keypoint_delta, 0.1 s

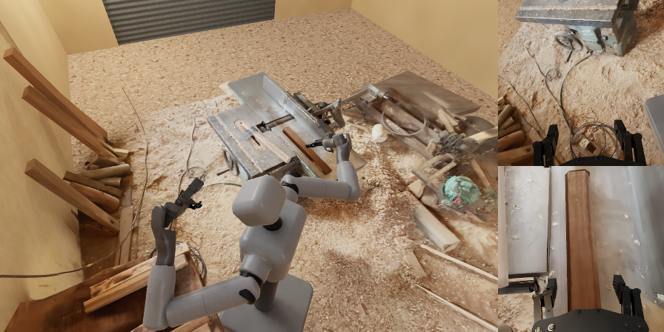R 392 1223 1208, -37 69 62, 86 0 51, 72. L -250 1030 679, 17 66 73, 80 34 -49, 71. Camera 1327, 0 77 64, 100 0 0

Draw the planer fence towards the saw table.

R505495503498502499507500503 L500500500504502498497499502
